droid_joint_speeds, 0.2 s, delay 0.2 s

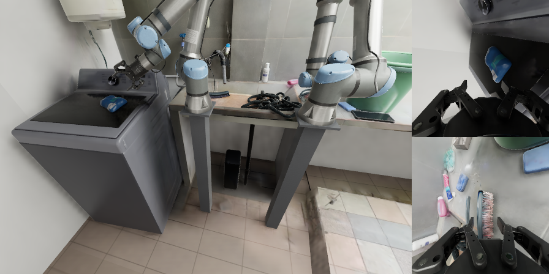R joints -80 -127 -158 49 81 80, 406 -388 60, 56 -4 -82, -79 -31 -53, 61. L joints 38 -72 -142 -178 285 -87, -64 699 236, -30 81 -50, 26 -43 -86, 87. Camera -786 19 540, 75 23 -62, 26 -97 -4

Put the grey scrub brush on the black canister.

[-0.01, -0.09, 0.04, 0.06, 0.00, -0.01, 0.31, 0.00, 0.00, 0.00, 0.00, 0.00, 0.00, 0.00]
